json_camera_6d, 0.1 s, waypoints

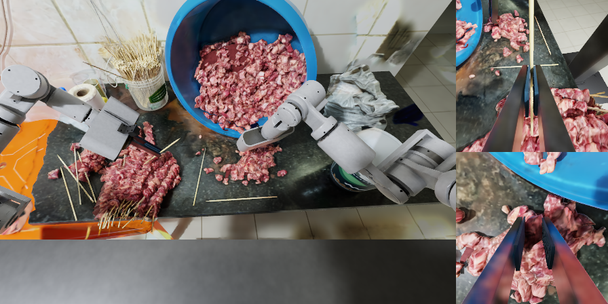R 90 -22 799, -15 20 97, 93 -30 21, 17. L -216 -1 657, 73 47 49, -16 82 -55, 3. Base. Head 0 56. Camera 710, 0 -56 -83
{"right": {"position": [0.090, -0.022, 0.799], "rotation": [-0.334, -0.932, 0.139, 0.930, -0.302, 0.209], "gripper": 0.017}, "left": {"position": [-0.216, -0.001, 0.657], "rotation": [0.659, -0.323, -0.679, -0.164, 0.820, -0.549], "gripper": 0.003}, "base": [0.000, 0.000, 0.000], "head": [-0.001, 0.976]}

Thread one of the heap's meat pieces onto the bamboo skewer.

{"right": {"position": [0.069, -0.039, 0.741], "rotation": [-0.375, -0.926, 0.037, 0.884, -0.345, 0.316], "gripper": 0.002}, "left": {"position": [-0.217, -0.002, 0.657], "rotation": [0.654, -0.317, -0.687, -0.174, 0.821, -0.544], "gripper": 0.000}, "base": [0.000, 0.000, 0.002], "head": [0.000, 0.972]}
